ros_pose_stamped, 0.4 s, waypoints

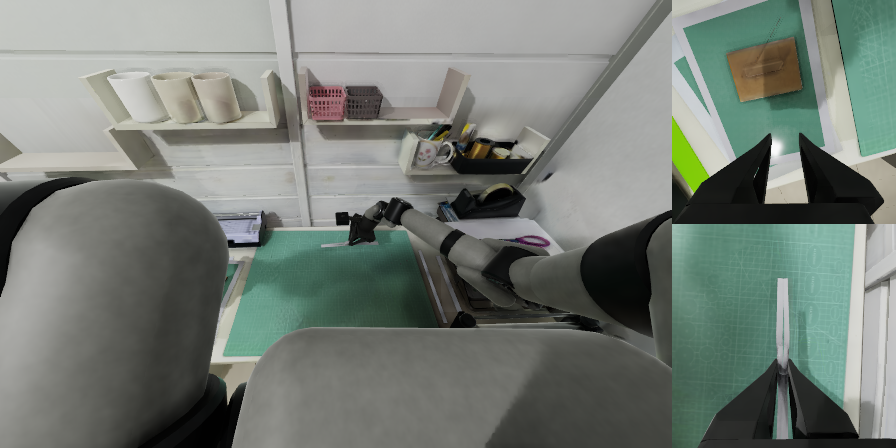R 547 -2 61, -4 45 -89, 100 9 0, 12. L 308 472 66, 24 -7 -97, -28 -96 0, 34. Base. Camera 64 59 646, 70 -1 -72, 0 -100 1
right_pose: {position: {x: 0.5467, y: -0.0019, z: 0.0605}, orientation: {x: -0.658, y: -0.717, z: -0.157, w: 0.171}}
right_gripper: {position: 0.0117}
left_pose: {position: {x: 0.3080, y: 0.4722, z: 0.0659}, orientation: {x: 0.982, y: -0.139, z: 0.126, w: 0.018}}
left_gripper: {position: 0.0336}
base: {forward: 0.0000, left: 0.0000, turn_left: 0.000}

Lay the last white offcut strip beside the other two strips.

right_pose: {position: {x: 0.5357, y: -0.0241, z: 0.0666}, orientation: {x: -0.716, y: -0.661, z: -0.175, w: 0.141}}
right_gripper: {position: 0.0092}
left_pose: {position: {x: 0.3080, y: 0.4722, z: 0.0658}, orientation: {x: 0.982, y: -0.139, z: 0.126, w: 0.018}}
left_gripper: {position: 0.0338}
base: {forward: 0.0000, left: 0.0000, turn_left: 0.001}
